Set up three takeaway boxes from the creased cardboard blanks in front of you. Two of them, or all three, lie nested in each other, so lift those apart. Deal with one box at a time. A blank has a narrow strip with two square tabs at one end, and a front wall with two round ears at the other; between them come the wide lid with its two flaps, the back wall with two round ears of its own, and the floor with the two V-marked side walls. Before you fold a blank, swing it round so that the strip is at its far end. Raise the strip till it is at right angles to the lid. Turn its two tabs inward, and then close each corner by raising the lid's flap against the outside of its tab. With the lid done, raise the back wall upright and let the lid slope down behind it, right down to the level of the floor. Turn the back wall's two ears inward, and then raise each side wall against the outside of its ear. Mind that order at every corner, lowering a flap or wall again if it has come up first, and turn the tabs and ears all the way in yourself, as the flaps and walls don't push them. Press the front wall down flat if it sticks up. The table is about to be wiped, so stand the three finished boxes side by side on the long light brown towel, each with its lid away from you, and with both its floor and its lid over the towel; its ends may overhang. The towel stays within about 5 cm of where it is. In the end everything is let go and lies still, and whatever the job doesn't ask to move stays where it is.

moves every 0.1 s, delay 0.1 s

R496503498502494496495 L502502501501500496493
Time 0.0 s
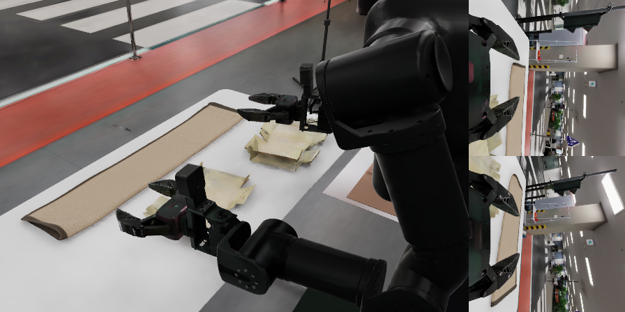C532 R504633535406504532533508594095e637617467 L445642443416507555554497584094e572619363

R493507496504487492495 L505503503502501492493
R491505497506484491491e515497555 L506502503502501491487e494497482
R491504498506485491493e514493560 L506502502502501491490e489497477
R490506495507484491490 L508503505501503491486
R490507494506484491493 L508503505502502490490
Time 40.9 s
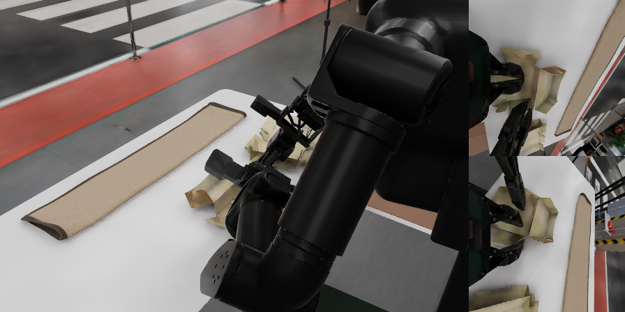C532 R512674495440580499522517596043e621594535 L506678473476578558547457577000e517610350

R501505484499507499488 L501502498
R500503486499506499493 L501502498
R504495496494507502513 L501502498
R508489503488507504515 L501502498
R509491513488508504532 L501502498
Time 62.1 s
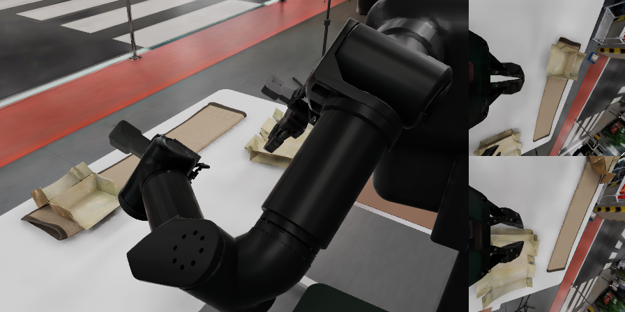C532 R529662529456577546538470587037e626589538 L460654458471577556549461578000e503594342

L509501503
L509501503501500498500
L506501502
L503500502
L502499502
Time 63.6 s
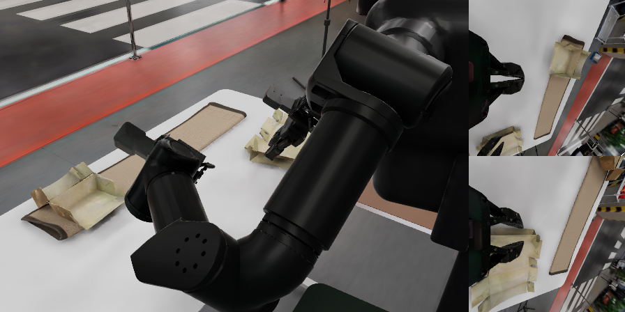C532 R530673531455577546538470587037e628589537 L463655459473578557548459578000e504595342

R511508516
R509495517499501500494
R507489515497501501494
R505487512498501502483
R505489512500501501486
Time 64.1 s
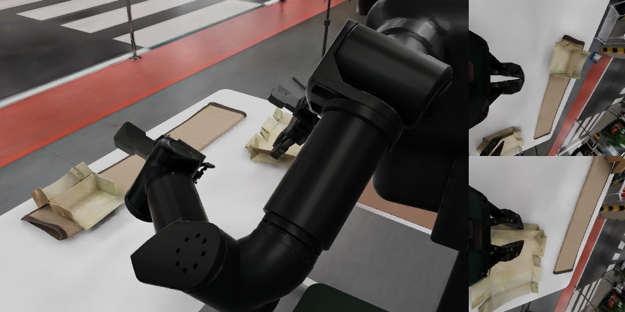C532 R534672538456578544540473588029e632585539 L463655459473578557548459578000e504595342

R503497502500500500472
R499501497500500500478
R498504493500500500487
R499505493
R500505494
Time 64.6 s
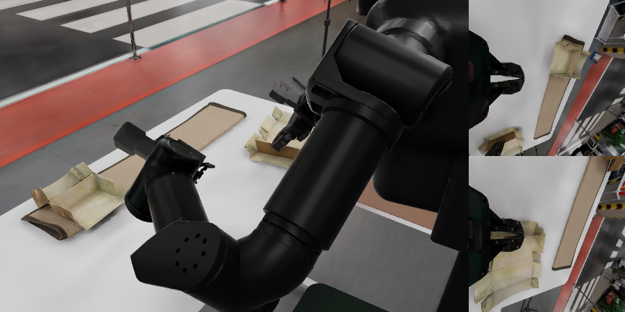C532 R534671538455577546540472587002e632583539 L463655459473578557548459578000e504595342

R501504495
R502504495
R502504495
R502504495
R502504495
R502504495
R502504495
R502504495
R502504495
R502504495
R502504495
R502504495
R502490494
R501476494
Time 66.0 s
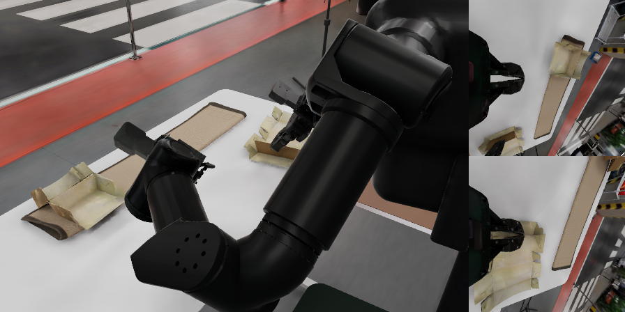C532 R534670537456578544540473588002e632582540 L463655459473578557548459578000e504595342

R498461496
R495453498
R494449497
R494447498
R497445505
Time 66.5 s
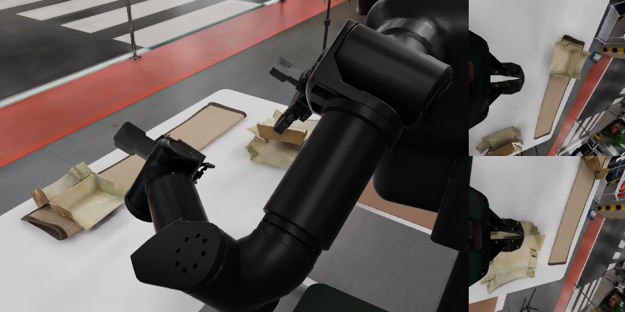C532 R534649534457579543540473588002e633572544 L463655459473578557548459578000e504595342

R501445512
R504446521
R506449524
R508450527
R509451529
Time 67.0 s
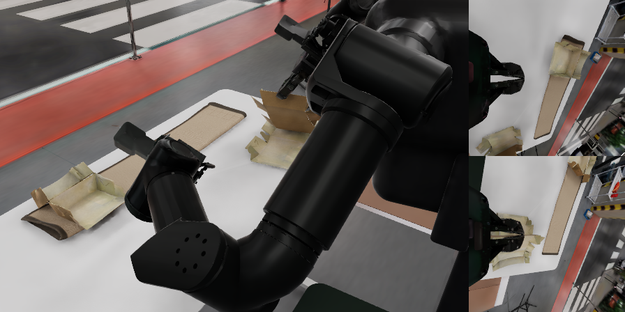C532 R537625542456579542539474588002e638550546 L463655459473578557548459578000e504595342

R511452531
R512453532e520431476
R507449521e514448478
R501445509
R496465502
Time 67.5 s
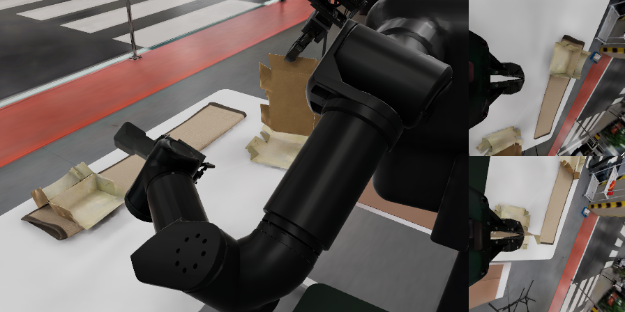C532 R542605551457579543539474588002e645525539 L463655459473578557548459578000e504595342

R496484504
R501498501
R501499501
hold
hold
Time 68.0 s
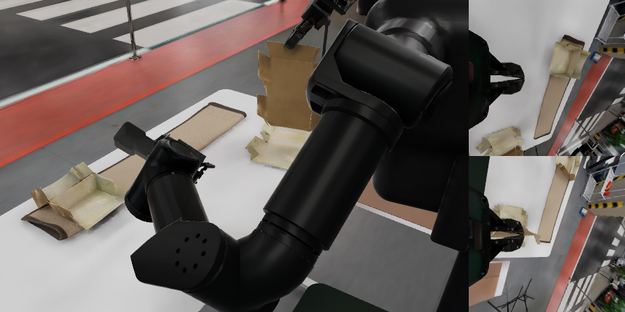C532 R541599552456578544540473588002e646522538 L463655459473578557548459578000e504595342

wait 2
R490501488504492501499
R480502477507485502499
R486503479504489501500
R486502479505489502500
R480502475508485503499
R486504479504489501500
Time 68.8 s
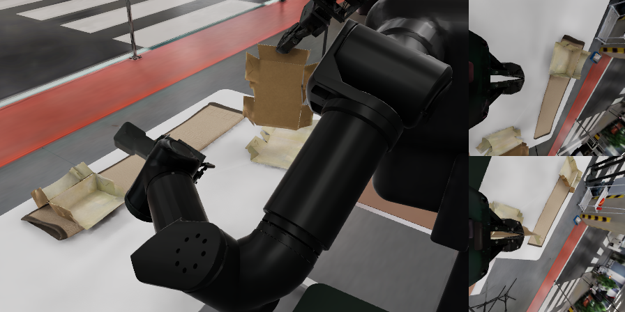C532 R532599542443570542520462590002e642528542 L463655459473578557548459578000e504595342

R486503479504489501500
R480501476507486502500
R486503479503490502500
R488507478504488500500e486482502
R481505473507484501500
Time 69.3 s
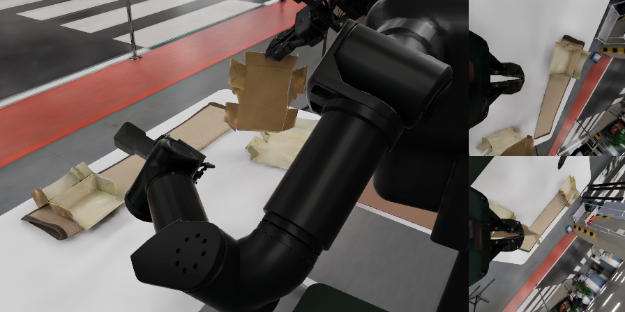C532 R524599533433565536504455589002e635532546 L463655459473578557548459578000e504595342

R489505480505489500499
R490507479505489500499
R482504475507485502499
R489505480505489500499
R489506480505490500500
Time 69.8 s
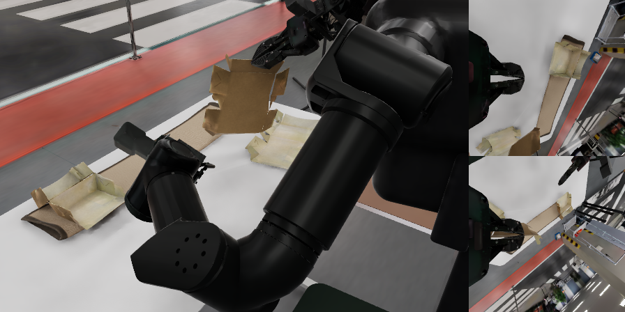C532 R516600522424559527486445583002e626522546 L463655459473578557548459578000e504595342

R481503475507486502499
R488505481505489500499
R488506480505489500500
R481503476507485502500
R487504482505490501500
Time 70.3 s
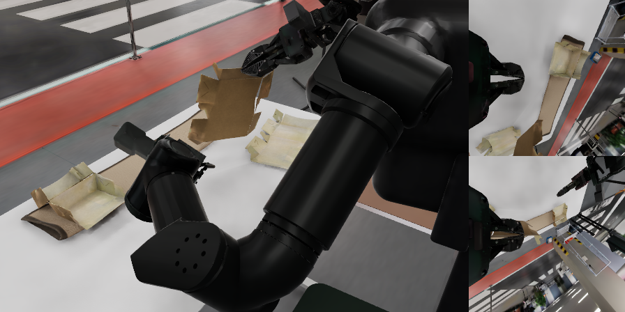C532 R507601510417554515471435570002e614516545 L463655459473578557548459578000e504595342

R490509482505491500500
R486512475507486502499
R489511480505489501499e475502500
R491515481504490500500
R487516475507487502500
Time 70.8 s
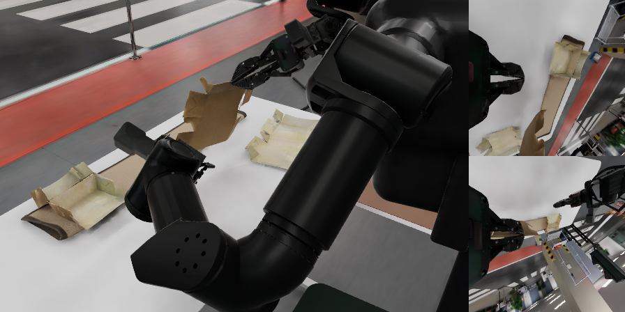C532 R501605501414550504461428557002e600515544 L463655459473578557548459578000e504595342

R491516479505490501499
R491516478505489500500
R487516474507486502499
R490515479505489501500
R493520481504491501500
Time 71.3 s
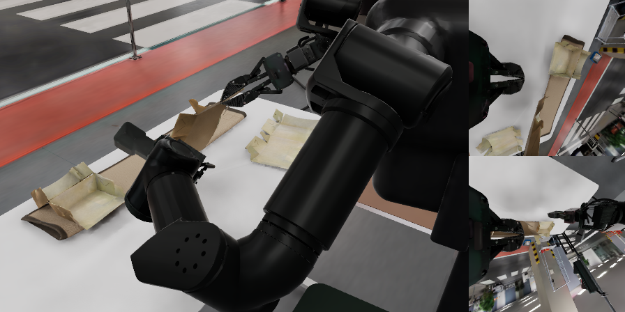C532 R496612489413548490452422539002e585517542 L463655459473578557548459578000e504595342

R492524479506490502499
R496520484504493501499
R507521489
R515525490
R519530488
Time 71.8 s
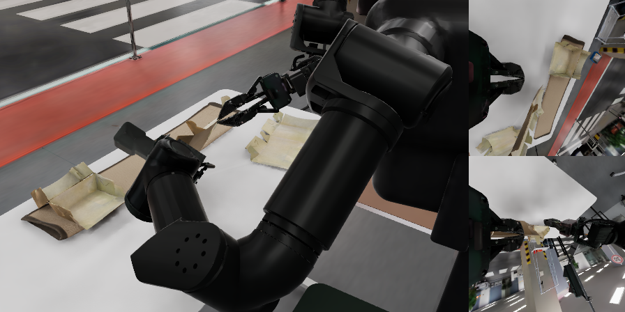C532 R496620482412546485452418531002e574523539 L463655459473578557548459578000e504595342

R522529486
R524527485
R527528484
R518519489
R517521490
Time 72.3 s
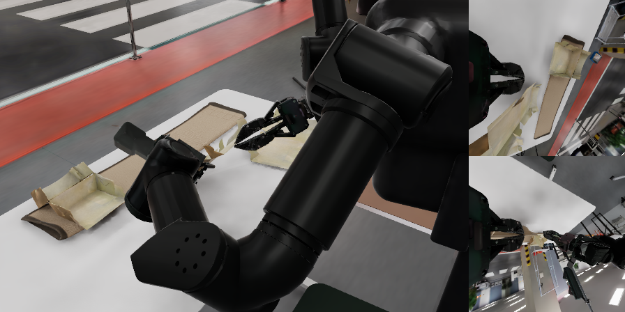C532 R506633476413546485451418531002e566536538 L463655459473578557548459578000e504595342

R518524489
R523532486499500497499
R515522491e501528502
R512522494e505529503
R512527493499501498499
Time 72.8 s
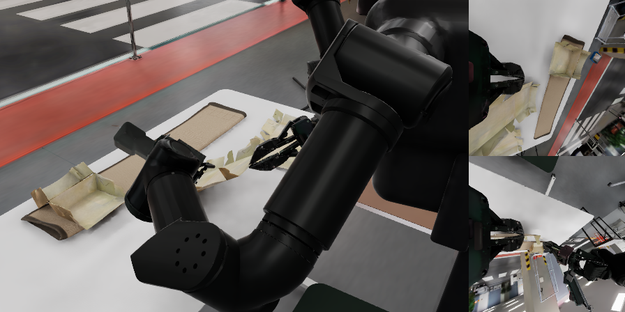C532 R514643471414548484450419531002e563550537 L463655459473578557548459578000e504595342

R517535490498500497499
R511522493
R510525496499500497499e509524502
R508530496498501496499e511527501
R510534497498501496499
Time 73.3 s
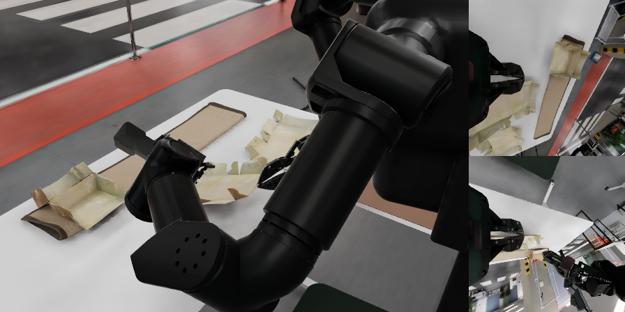C532 R519658467416551483446423533002e564563536 L463655459473578557548459578000e504595342

R507524497499501497499
R506521498499500497499
R503518498498500498499
R502517500499500498499e507511501
R503515500e507510501
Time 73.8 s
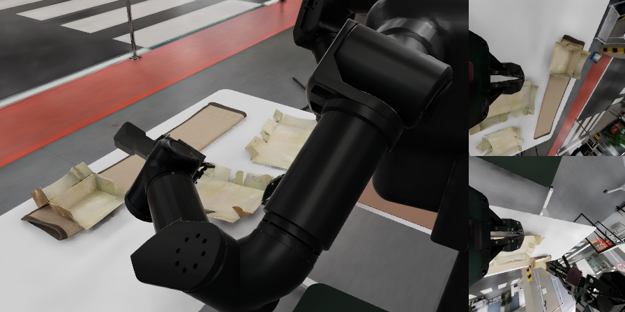C532 R522668465418554481443426535002e566570535 L463655459473578557548459578000e504595342

R501511501500501498499
R501509501
R500508500499500499499
R501509500
R501509501499500498499
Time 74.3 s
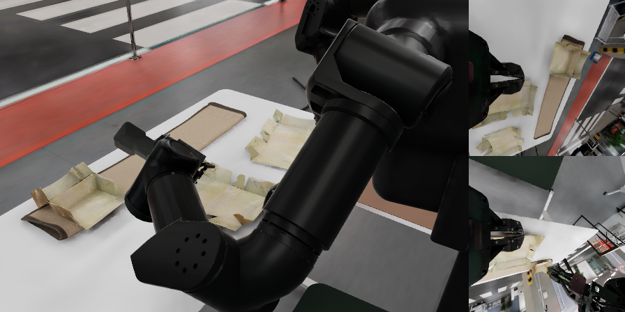C532 R522672465419555481442427536002e567573535 L463655459473578557548459578000e504595342

R501507500
R500504501
R501502501
hold
hold
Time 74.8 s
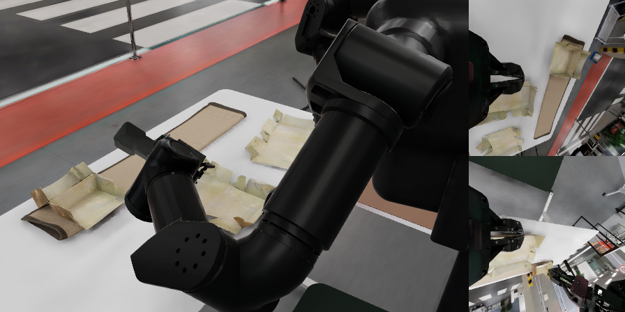C532 R522673465420556480441428537002e567574535 L463655459473578557548459578000e504595342

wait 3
R501501500501500500518
R500501500500500500518
R499500500500500500514
R498499500500500501506
hold
hold
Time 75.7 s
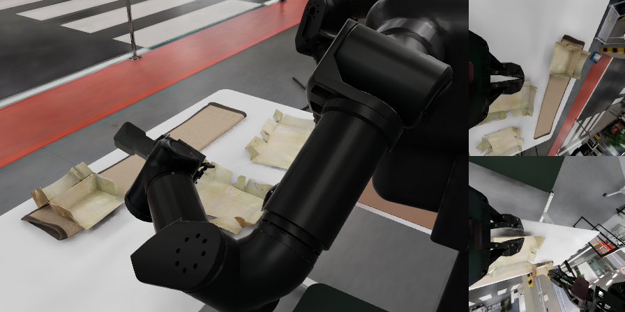C532 R523674466420556480441428536018e568573535 L463655459473578557548459578000e504595342

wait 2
R507492502
R515484503
R520481504
R520480505
R508478506
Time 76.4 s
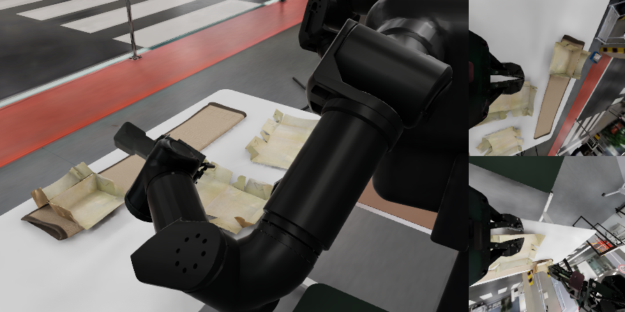C532 R528668467419556480441428537018e569570537 L463655459473578557548459578000e504595342

R495477506
R487475507
R486474507e507476510
R491483504486510497500e527490517
R496493501471521493500
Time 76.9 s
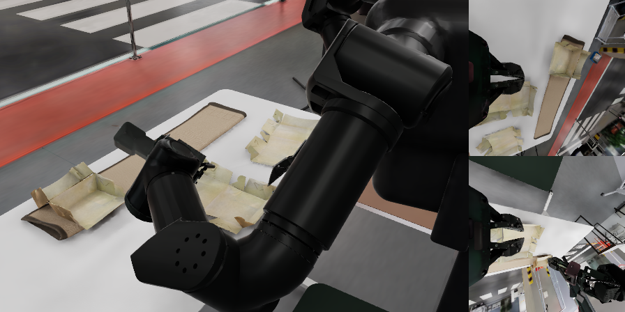C532 R525656469420556479441433545018e575562543 L463655459473578557548459578000e504595342

R500500504466525491494
R500501504467525492494
R500502504467525492493
R501503502466524491495
R501503503466524491500
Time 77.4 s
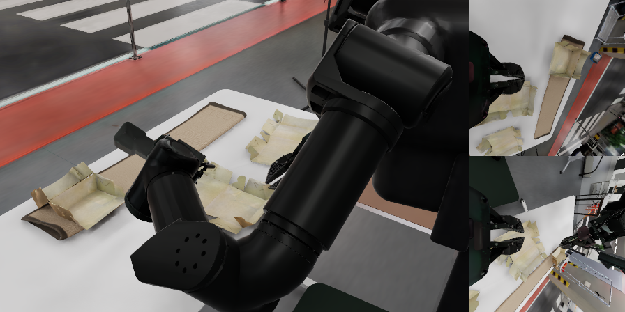C532 R525656469420556480463479591012e594567548 L463655459473578557548459578000e504595342

R501502502466524492500
R502502501466524492500
R503503500466524491500
R503502500466524491491
R503502499466524491491
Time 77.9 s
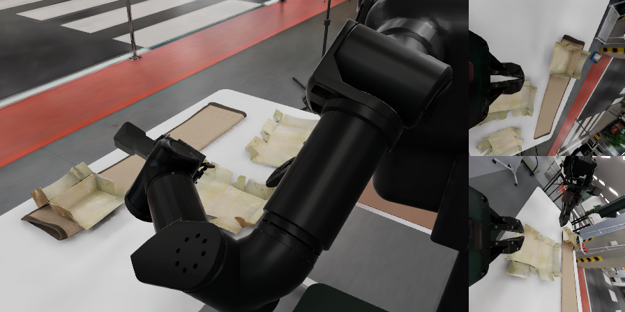C532 R525656470419556480506542591007e606575547 L463655459473578557548459578000e504595342

R493503510483517495500 L508502507499500500500
R482504520500510498500 L515503513498501501500
R480502520504506500500 L516502514
R479501521504506500500 L515502513499500500500
R477504525505507499500 L516503514498500500500
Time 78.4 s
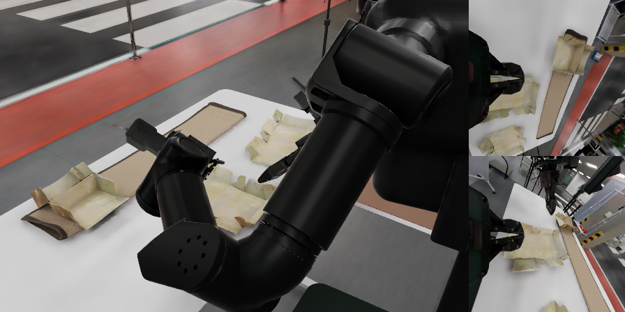C532 R519659479420559491532555578000e606580545 L468656463472579555548462579000e505598346

R478501521505506500500 L516502514
R479501521505506500500 L514502513499501501500
R480503521504506499500 L514503512498500501500
R480502521504506500500 L516502514
R487500512503503500500 L508500508
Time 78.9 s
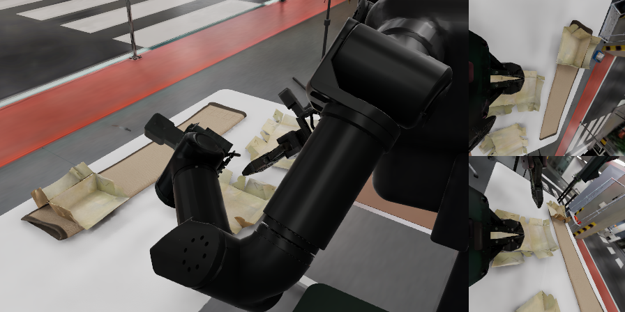C532 R509661490420560505541548578000e601580545 L476658470473580553549464579000e506603351

R490501509502502500500 L506500506499500500500
R490501510502503500500 L505501505
R490501511502503500500 L507501507
R491500508502502500500 L504502504
R493500507502502500500 L504502504499500500500
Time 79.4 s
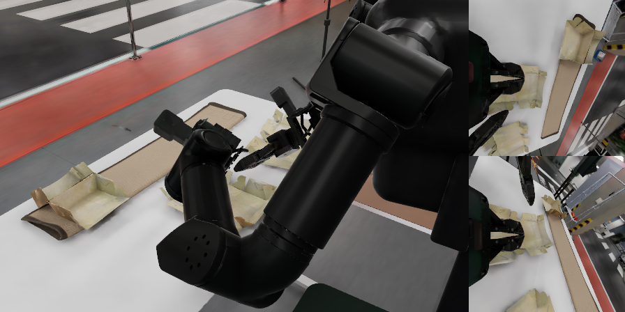C532 R505661494421560510545545577000e598581544 L479658472473581553549465580000e507605354

R494500505 L503502503
R494501506501502500500 L503501504
R493500506 L503501503
R494500505501501500500 L503501503
R496500503
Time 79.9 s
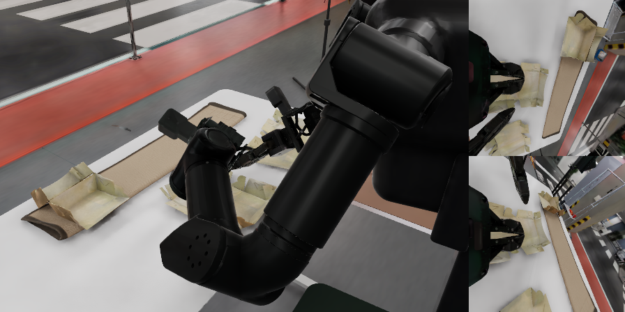C532 R502662498422560514547543577000e596581544 L481659474473581552549465580000e507606357

R498499501
hold
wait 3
R492506501 L488501509498501498500
R484512503 L477501519496502496500
R481513503 L472498523497502496500
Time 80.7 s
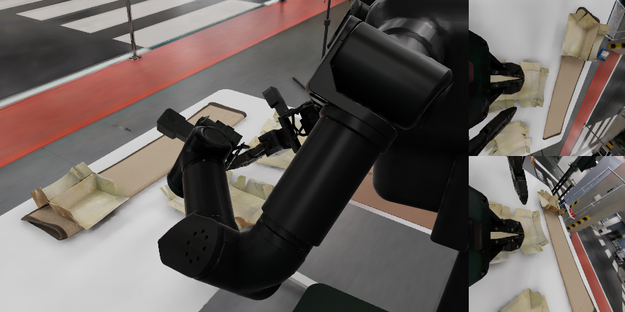C532 R499664499422560514547543577000e594582543 L478660477477584550549466580000e505605362

R481513503 L472497523497502496500
R481514502 L471499523497502495500
R482513502 L472498523497501495500
R485514502 L474502524497501496500
R487515502 L476506527498502496500
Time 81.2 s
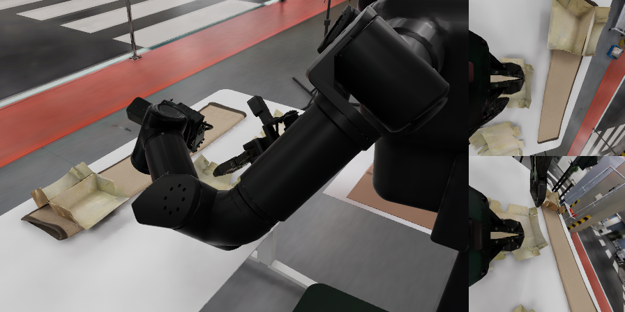C532 R490671500422560515547543577000e588585539 L465660489486588546549466580000e496600380

R490514501 L478506523498501497500
R493514500 L480512520
R495515500 L483520522499501499500
R497513500 L489519516
R499509500 L493523506
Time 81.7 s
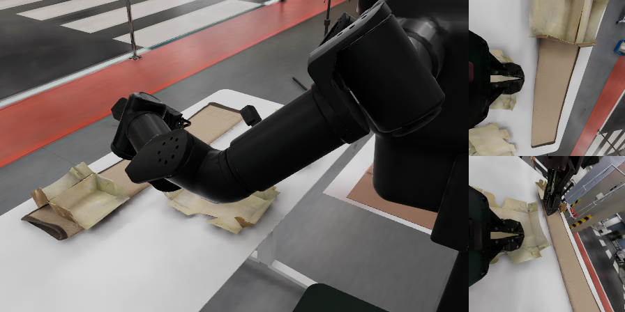C532 R487677501422560515547543577000e586588537 L457667499490589545549465580000e493594396

R500507499 L498531501
R500507499 L501535498
R501505499 L506520496
R503505499 L508506494
R504505499 L510497495
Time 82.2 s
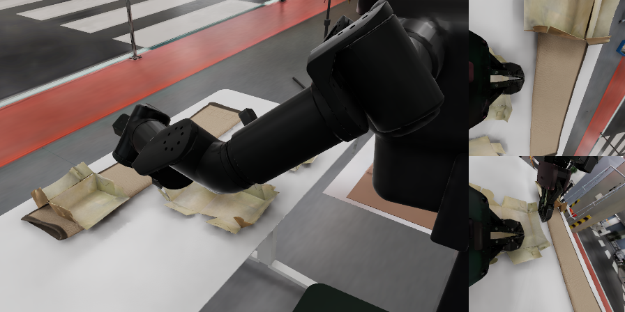C532 R485678501421559515547543577000e585590535 L457678500489589544549466580000e494594400

R504505499 L510493494
R503505499 L512491493
R503505499 L514489492
R503504499 L516491491
R504504499 L516494491
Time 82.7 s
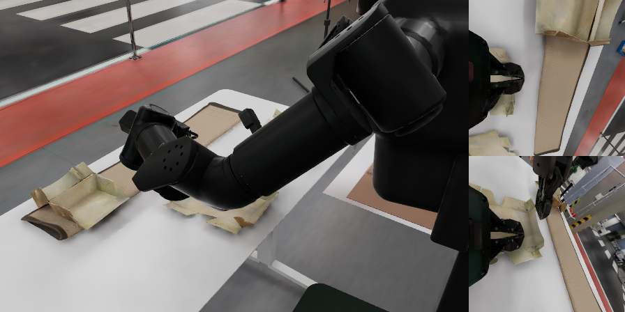C532 R485678501421559515547543577000e585590535 L462674497489589544549467580000e495597394

R504504499 L511498493
R503504499 L506500496
R503504499 L495488493500504502522
R503504499 L488477489500507506522
R504504499 L484476490501506507518
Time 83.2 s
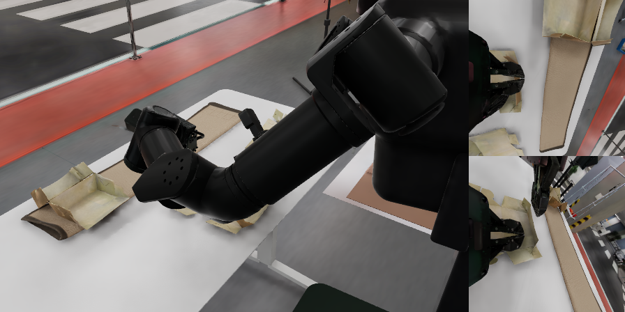C532 R485678501421559515547543577000e585590535 L463669492489589544554468578014e495598387

R504504499 L495486487502507507522
R503504499 L503494483502508507517
R503504499 L508499481501508506512
R503504499 L507501489501505503505
R504504499 L505500491501504502516
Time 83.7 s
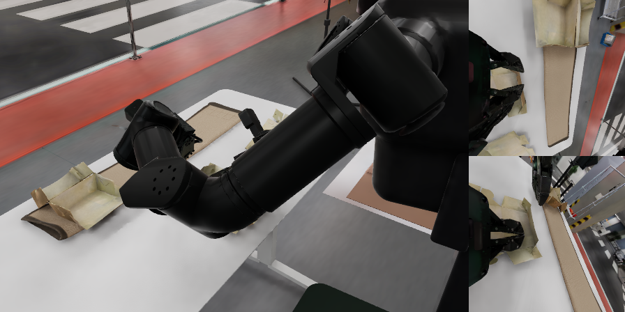C532 R485678501421559515547543577000e585590535 L463664486484586549566472570035e493597378

R504504499 L504500490500504502515
R503504499 L504500489500504503511
R503504499 L504500491501504503500
R503504499 L504500492501503502500
R503504499 L503500492500503502500
